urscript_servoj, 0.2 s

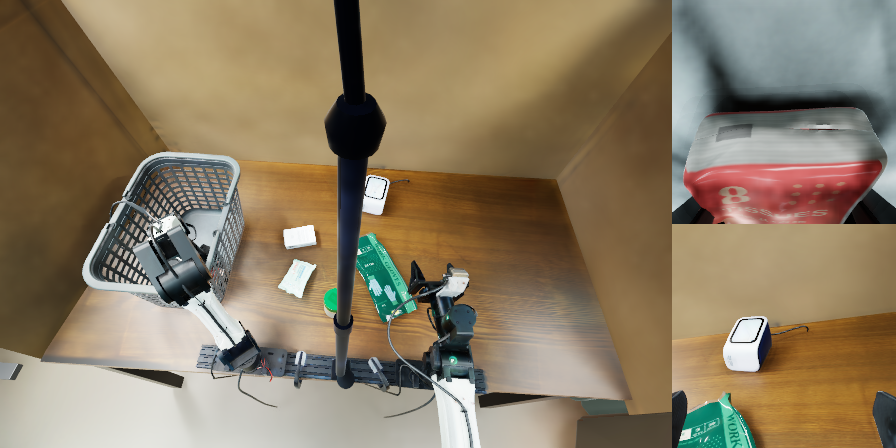R joints 1 2 0 -1 -6 11, 246 -229 190, 99 12 -5, 11 -98 -19, 102. L joints 40 110 70 -63 9 -26, 235 409 44, -5 -27 -96, 91 -40 6, 50. Camera -147 15 979, 54 3 -84, 8 -100 1
servoj([0.0131, 0.0328, 0.0029, -0.0230, -0.1114, 0.1844]) # right
rq_move(0) # right
servoj([0.7040, 1.9193, 1.2174, -1.1003, 0.1620, -0.4460]) # left
rq_move(129) # left

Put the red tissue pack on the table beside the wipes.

servoj([-0.0137, 0.0696, 0.0299, -0.0176, -0.1566, 0.1884]) # right
servoj([0.7079, 1.8826, 1.3072, -1.1876, 0.1583, -0.4422]) # left
rq_move(139) # left
